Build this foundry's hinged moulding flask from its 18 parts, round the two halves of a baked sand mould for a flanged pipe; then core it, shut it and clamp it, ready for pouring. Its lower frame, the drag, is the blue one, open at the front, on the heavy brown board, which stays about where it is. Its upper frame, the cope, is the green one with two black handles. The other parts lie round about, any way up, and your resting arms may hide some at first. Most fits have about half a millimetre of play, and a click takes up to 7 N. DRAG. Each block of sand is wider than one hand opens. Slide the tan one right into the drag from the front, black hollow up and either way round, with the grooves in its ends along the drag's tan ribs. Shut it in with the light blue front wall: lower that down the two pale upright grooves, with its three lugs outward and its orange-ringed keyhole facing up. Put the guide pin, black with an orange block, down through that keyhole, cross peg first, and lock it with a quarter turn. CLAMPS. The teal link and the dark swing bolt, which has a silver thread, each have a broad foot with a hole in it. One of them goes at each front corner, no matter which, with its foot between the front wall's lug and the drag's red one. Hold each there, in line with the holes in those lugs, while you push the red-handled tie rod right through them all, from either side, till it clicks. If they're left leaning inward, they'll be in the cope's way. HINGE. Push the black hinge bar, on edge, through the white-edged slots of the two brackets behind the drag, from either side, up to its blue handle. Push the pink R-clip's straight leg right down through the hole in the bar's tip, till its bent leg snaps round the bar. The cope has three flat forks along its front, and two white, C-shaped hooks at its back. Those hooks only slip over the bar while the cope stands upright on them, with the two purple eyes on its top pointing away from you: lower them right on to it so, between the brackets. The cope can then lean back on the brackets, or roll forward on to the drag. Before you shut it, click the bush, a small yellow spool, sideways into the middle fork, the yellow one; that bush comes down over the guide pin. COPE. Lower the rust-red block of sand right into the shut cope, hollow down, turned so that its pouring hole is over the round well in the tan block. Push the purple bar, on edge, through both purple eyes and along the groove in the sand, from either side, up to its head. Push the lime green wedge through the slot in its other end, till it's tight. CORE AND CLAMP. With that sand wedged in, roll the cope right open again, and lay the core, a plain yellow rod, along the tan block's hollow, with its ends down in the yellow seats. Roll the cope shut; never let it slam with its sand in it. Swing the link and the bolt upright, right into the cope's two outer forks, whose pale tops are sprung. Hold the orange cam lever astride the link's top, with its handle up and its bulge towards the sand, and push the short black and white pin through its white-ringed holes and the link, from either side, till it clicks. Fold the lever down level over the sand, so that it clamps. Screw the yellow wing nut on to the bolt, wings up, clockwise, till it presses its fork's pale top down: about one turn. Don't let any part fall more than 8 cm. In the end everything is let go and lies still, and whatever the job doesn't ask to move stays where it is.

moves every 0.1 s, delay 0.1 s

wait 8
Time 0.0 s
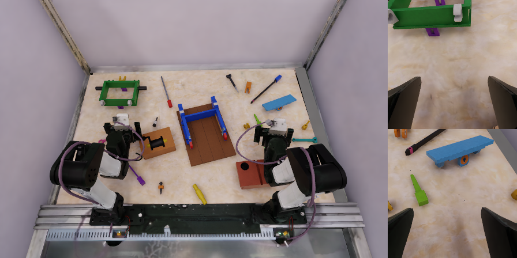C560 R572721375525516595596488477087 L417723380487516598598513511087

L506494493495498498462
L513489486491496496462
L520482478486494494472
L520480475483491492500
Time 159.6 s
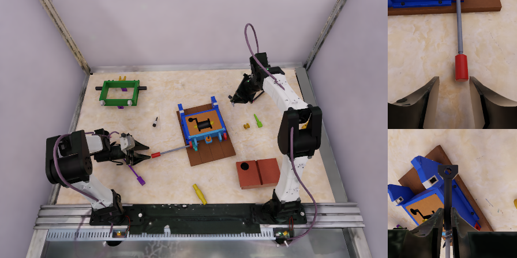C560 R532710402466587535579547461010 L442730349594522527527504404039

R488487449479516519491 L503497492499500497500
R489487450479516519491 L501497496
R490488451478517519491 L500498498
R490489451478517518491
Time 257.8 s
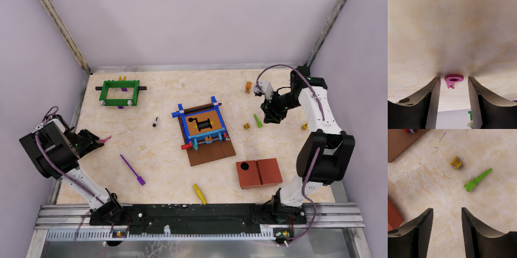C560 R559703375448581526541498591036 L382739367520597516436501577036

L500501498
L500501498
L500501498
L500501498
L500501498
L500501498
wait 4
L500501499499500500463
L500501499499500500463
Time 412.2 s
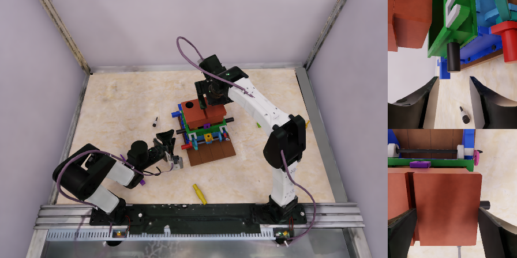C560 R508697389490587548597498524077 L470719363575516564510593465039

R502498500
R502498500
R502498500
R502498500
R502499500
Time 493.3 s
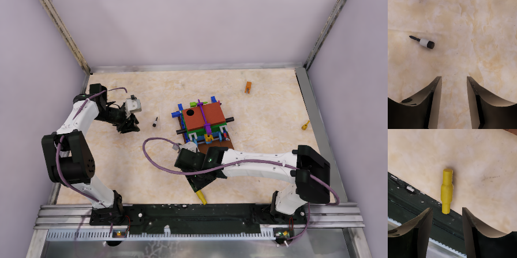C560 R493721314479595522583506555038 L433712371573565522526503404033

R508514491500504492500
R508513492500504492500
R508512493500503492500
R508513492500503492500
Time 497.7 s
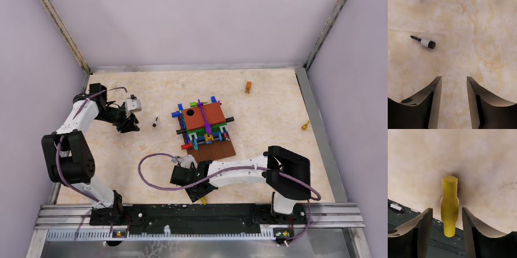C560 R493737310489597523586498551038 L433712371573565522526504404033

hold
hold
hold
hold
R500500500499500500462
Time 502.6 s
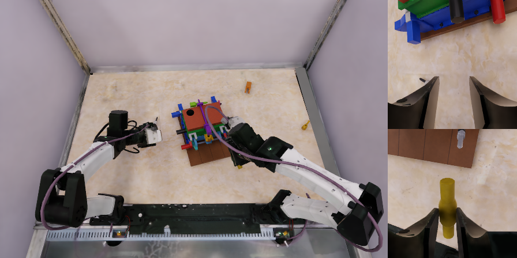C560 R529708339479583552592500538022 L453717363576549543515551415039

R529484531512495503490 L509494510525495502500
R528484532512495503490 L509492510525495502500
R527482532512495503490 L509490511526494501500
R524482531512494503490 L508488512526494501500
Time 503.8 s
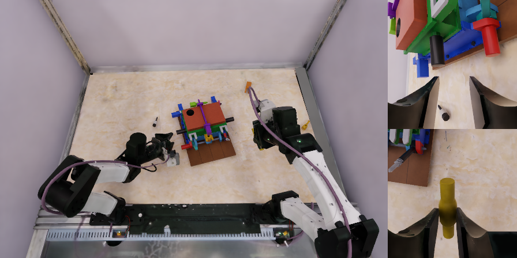C560 R548701353474573563593500537022 L468722361577529556508583445039

R499488513507498501490 L500484508519494499500
R500492510505499500490 L500488505518495500500
R499496505 L499487506518494500500
R500499502 L496484506516494499500
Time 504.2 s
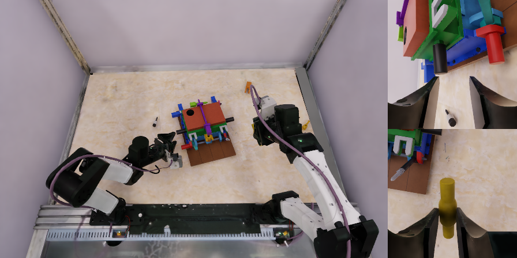C560 R548698356473569567592499539022 L471723361578525558508587452039

L494482507514493498500
L492482507511494498500
L492485506509494498500
L491489505507494499500
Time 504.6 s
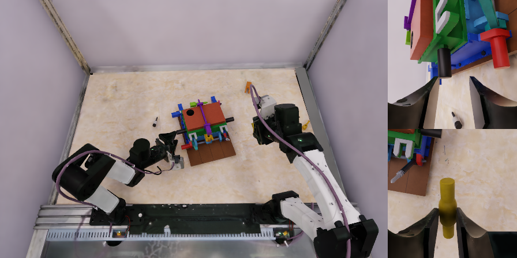C560 R548697357473569567592498539022 L472721362578521559508590458039

L491490504507494499500
L492491504506495499500
L494492503505496499500
L497494503503498499500
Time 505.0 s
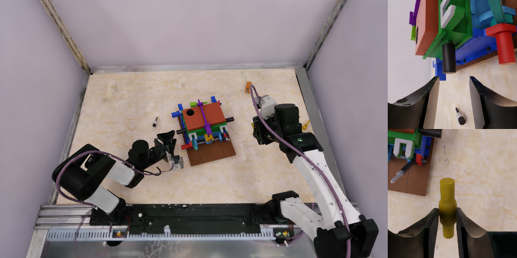C560 R548697357473569567592498539022 L470720363575518563510592463039

L499497501
hold
hold
L500502499
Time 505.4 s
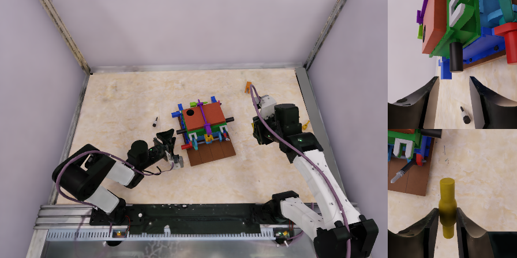C560 R548697357473569567592498539022 L470718363575516564511593465039

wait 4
L506503505
L511505509
L515505512
L517498516
L514490515504499498500
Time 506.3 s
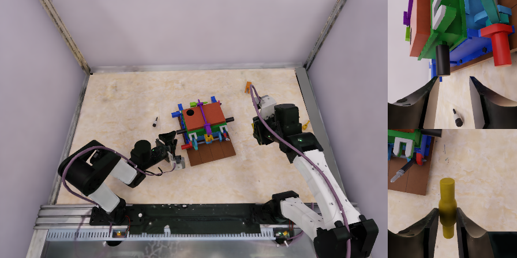C560 R548697356473569567592498539022 L471723364574521564508592461039

L515487513504501497500
L518485512504502496500
L521485512505503496500
L523485512505504495500
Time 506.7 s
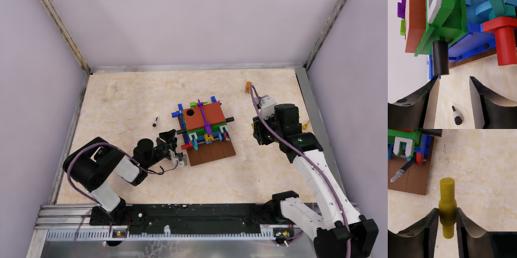C560 R548697356473569567592498539022 L471724367571522567508592461039

L524487509504505495500
L518489506503504496500
L512489506502503496500
L510489505502502497500
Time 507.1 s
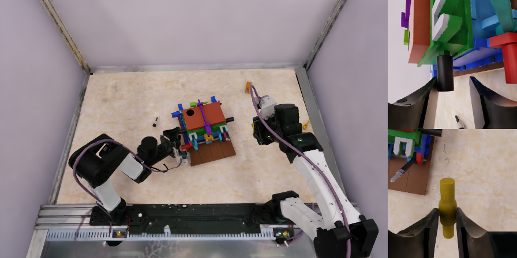C560 R548697356473569567592498539022 L475724368573520566509592463039

L509489505502502497479
L509490505502502497479
L508491504502502497484
L506498500
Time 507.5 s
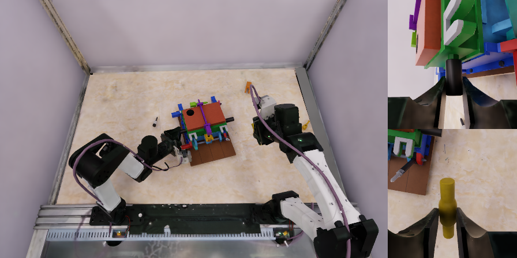C560 R548697356473569567592498539022 L476721370573517566510593465019

L506498500
L506498500
L506498500
L505498500
hold
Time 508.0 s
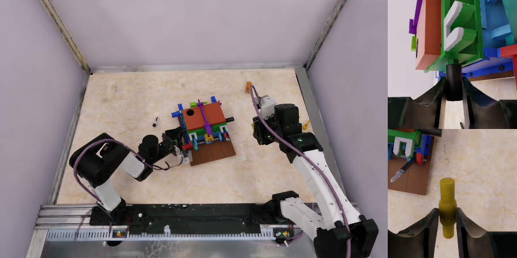C560 R548697356473569567592498539022 L478721370575517564510593464019

L497500501
L495500502
L495500502
L496500501
L497500501
L497500500
L497500501
L497500500
L498500500
L498500500
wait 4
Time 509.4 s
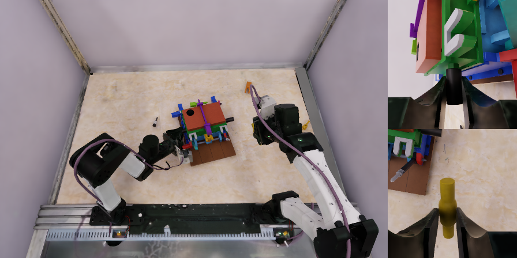C560 R548697356473569567592498539022 L478721369575516564510593464019

L499497501497500499500
L498495502494500499500
L499492502492500498500
L499490504490500498500
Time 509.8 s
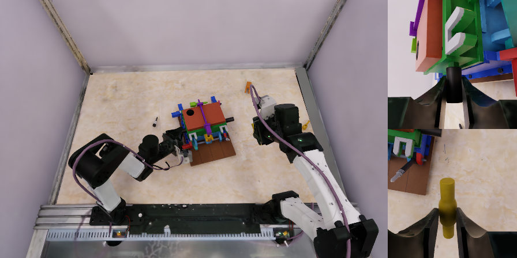C560 R548697356473569567592498539022 L478721369575518564511592462019

L500488506490501497500
L501485508490501496500
L501482509489501496500
L501479511489501495500
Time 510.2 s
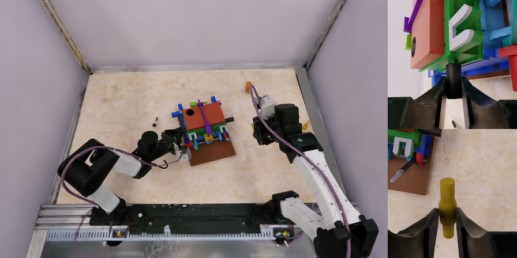C560 R548697356473569567592498539022 L477721369575524562512587452019

L500474513487500494500
L500468516485500493500
L499463519484500492500
L498459522484499492500
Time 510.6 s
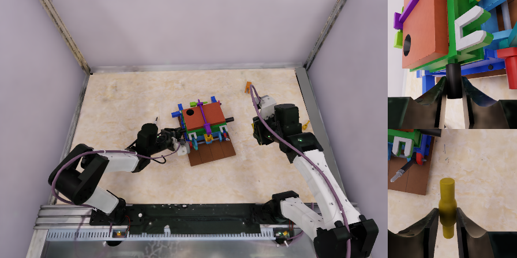C560 R548697356473569567592498539022 L477720368576533555514575436019

L497456525485499491500
L497453529487498491500
L495450533489497491500
L494448537491496491500
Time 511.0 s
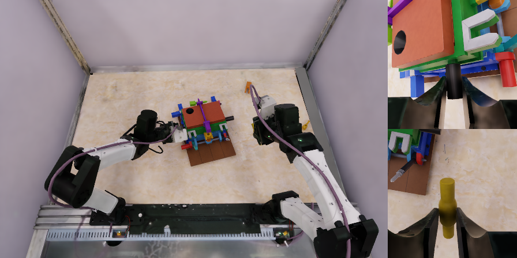C560 R548697356473569567592498539022 L477717369579544544516553417019

L494451540492496492500
L494457541492497492500
L493466538489497493500
L492477530484499494500
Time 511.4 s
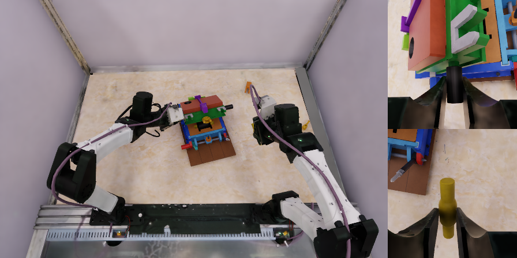C560 R548697356473569567592498539022 L475705381580542542525541412019

L494486519479501494500
L496493511475503494500
L497496505472504493500
L498497502471505492500
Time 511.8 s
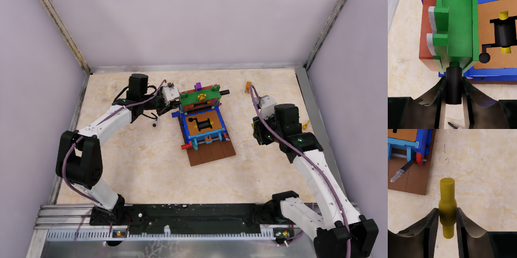C560 R548697356473569567592498539022 L472700391580544540529530409019

L498498500470505491500
L499499498469505490500
L500501496467506490500
L501501493467506490500
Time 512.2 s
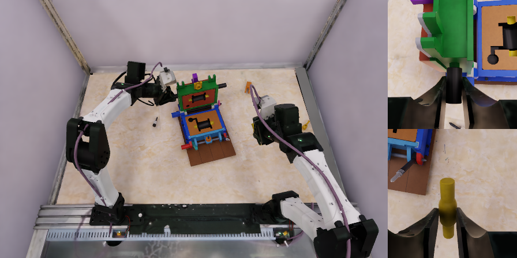C560 R548697356473569567592498539022 L470700399582547533531512406019

L503499486472506491500
L504497481473506490500
L503495483476505491500
L502495487477505490500
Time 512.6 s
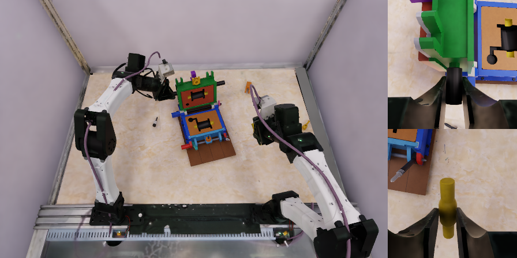C560 R548697356473569567592498539022 L469701403584549524531494405019

L502496486480504491500
L500498487482503492500
L498497490483503493500
L499495491486503494500
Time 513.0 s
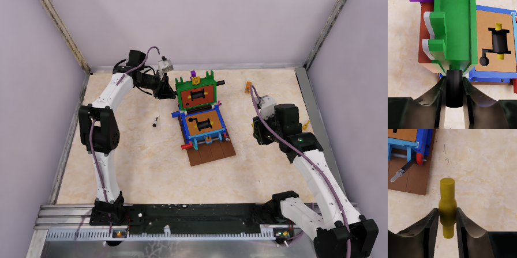C560 R548697356473569567592498539022 L470701403586548516529481406019

L498496493485502494500
L497498493485502494500
L497498493487502494500
L497498493489502494500
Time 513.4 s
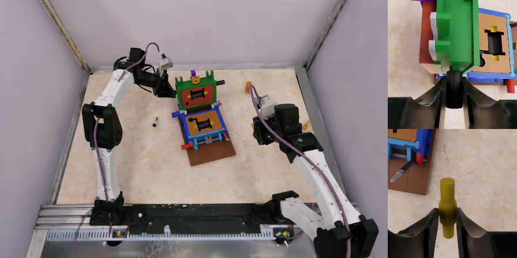C560 R548697356473569567592498539022 L470701404587547512527472408019

L497497491492501495500
L498495490493501496500
L498494490494502496500
L498494490494502496500
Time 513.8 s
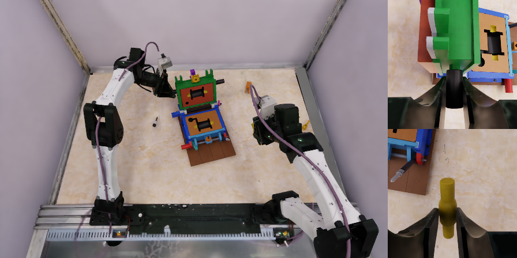C560 R548697356473569567592498539022 L469702404588547511527469409019

L499494491494502496500
L501495491495502496500
L503497492496502497500
L503498493497502498500
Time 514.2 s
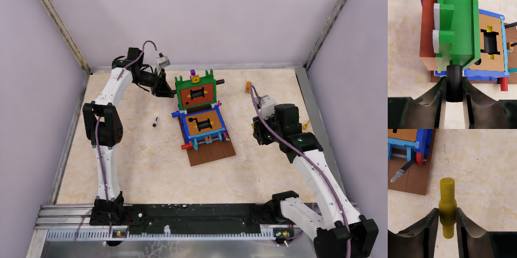C560 R548697356473569567592498539022 L468701404589545509527465410019

L503498496
L502499498
L502499500
hold
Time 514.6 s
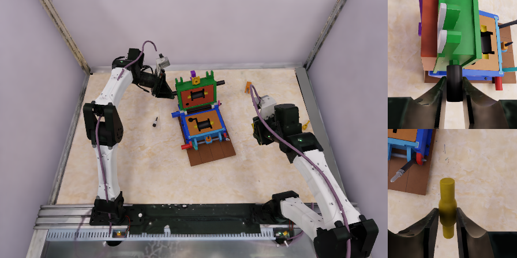C560 R548697356473569567592498539022 L469701402589544507525463411019

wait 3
R490503504499493498490
R480506509498485496490
R472508513498479494490
R467508515499474493490
R466507515500472493490
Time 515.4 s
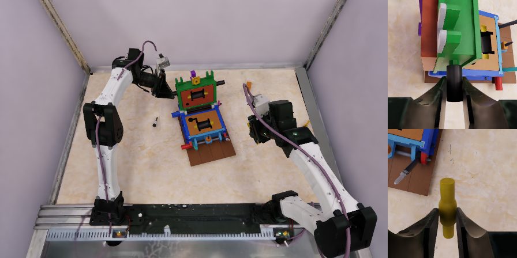C560 R544700358469573561588497548022 L469701402589544507525463411019

R466502516501471494490
R465500517502471495490
R464503515501470494490
R465506512500470494490
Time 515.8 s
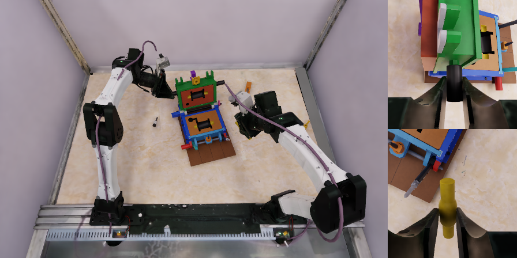C560 R534703363462578550574494567022 L469701402589544507525463411019

R465507510499469494490
R466508508498470494490
R467509506497469493490
R467510503496469493490
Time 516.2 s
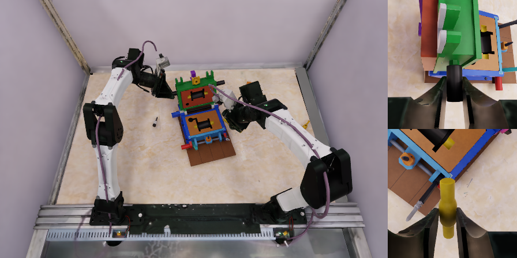C560 R523706370455581538552490585022 L469701402589544507525463411019

R468511502495469493490
R469512501495469493490
R470513499494469493490
R471513498493469493490
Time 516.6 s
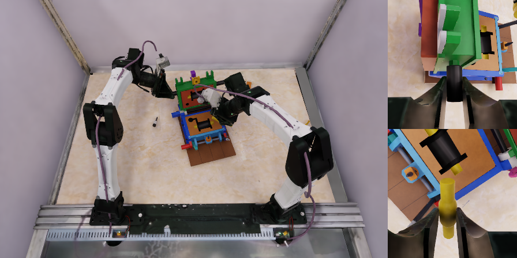C560 R515708375454585526531488594022 L469701402589544507525463411019

R471512497493470493490
R472512496492470492490
R474512493492471493490
R482510489492476494490 L499502499
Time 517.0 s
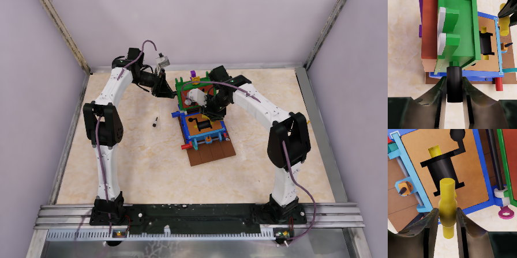C560 R504711381456589512504488599022 L469700403590543507525464410019

R487511485492479495490 L499502499
R490510485492481495490 L499502499
R489508487492483496490 L499502499
R489509487492484496490 L499502499
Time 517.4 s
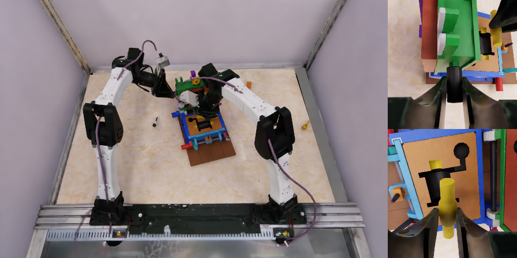C560 R500713382459591505490490599022 L469700403590543507525464410019

R494509484492487497490 L499502499
R498509482492490498490 L500502499
R501510482493493498490 L499502499
R500510483494494499490 L499502499
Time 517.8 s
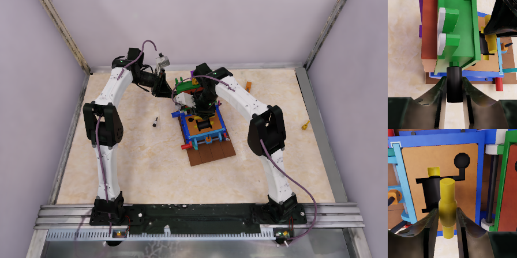C560 R498715382461592500481492598022 L469700403590543507525464410019

R499513484494495499490 L499502499
R499514484494495499490 L500502499
R499514484494495499490 L500502499
R499512486494495500490 L499502499
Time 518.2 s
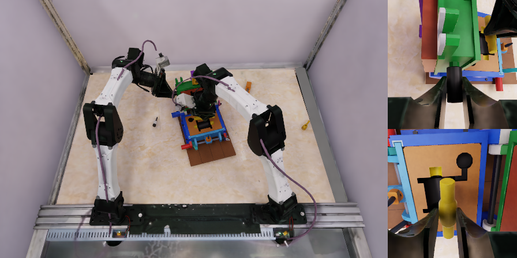C560 R498716382462592499481493598022 L469700403590543507525464410019

R499510486494495500490 L499502499
R499510486494495500490
R499510486494496500490
R499510487494496500490
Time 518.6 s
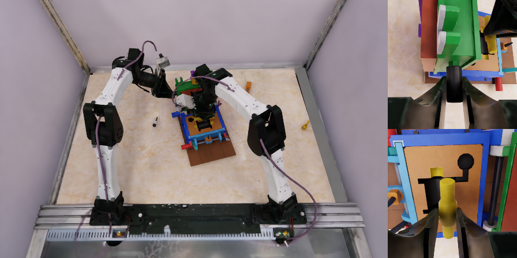C560 R498716381461592498479493598022 L469701402590543507525463410019

R499507489495497500490
R499504492497498500490
R501500494
R502499496
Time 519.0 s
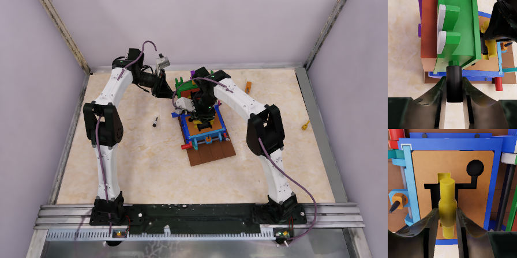C560 R497719379461592493476497597022 L469701402590544507525463410019

R501497499
R501496500
R501496501
R501496501
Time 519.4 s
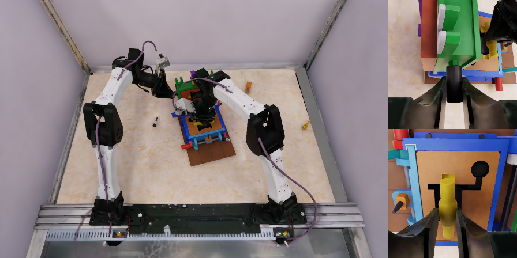C560 R498720378462592492476499597022 L469701402590544507525463410019

R500496501
R500496501
R500497501
R500497501
R500497501
R500497501
R501501501
R501506502
R500510502
R498510504502500502490
R497506507503501503490
R498505507502501503490
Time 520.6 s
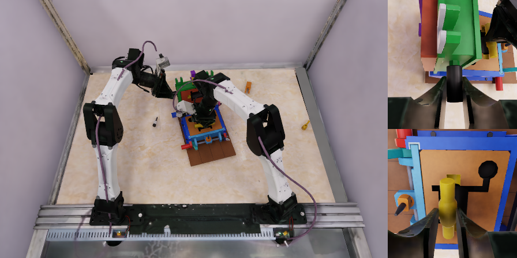C560 R498722377463592491476500597022 L469701402590544507525463410019

R499505507
R500505507
R500505507
R501505507
R502505507
R501507507502500500490
R501508506502500497490
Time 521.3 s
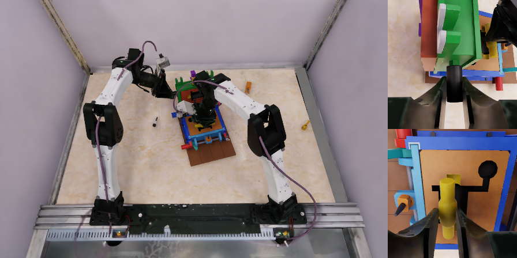C560 R498722377462592491476499597022 L469701402590544507525463410019

R501510507503500495490
R502511507503500493490
R502512508504501491490
R501513507504500490490
R501514507503501490490
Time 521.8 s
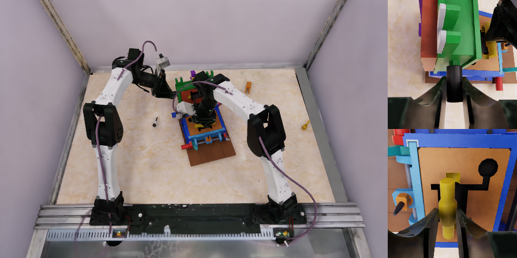C560 R499722377466594493475498597022 L469701402590544507525463410019

R501514507503502489490
R503513507502502491490
R504511506501502493490
R504510506500502495490
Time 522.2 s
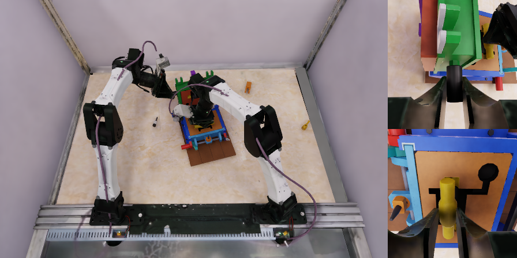C560 R498724377472596496474497596022 L469701402590544507525463410019

R503509506500503496490
R503509506500502496490
R503509505500502496490
R503507503500501497490
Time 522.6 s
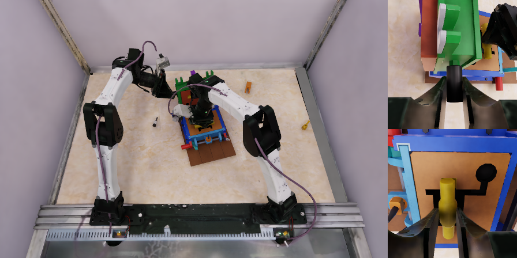C560 R498725378473596496475497597022 L469701402590544507525463410019

R504504502
R503504501
R503503501
R502503501
R502503500
R501503500
R501503500
R501503500
R501503500
R501503500
R501503500
R501503500
R501503500
R501503500
R501502500
R501502500499500499514
R501502500499500499506
